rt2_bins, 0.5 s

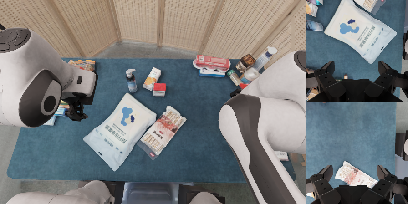R 332 -255 318, 1 1 -100, -100 2 -1, 85. L 337 248 327, 3 -3 -100, -100 -1 -3, 85. Camera 143 -8 871, 38 4 -92, 9 -100 -1

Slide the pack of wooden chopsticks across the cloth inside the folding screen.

0 130 172 108 127 132 103 0 128 128 128 128 128 128 0
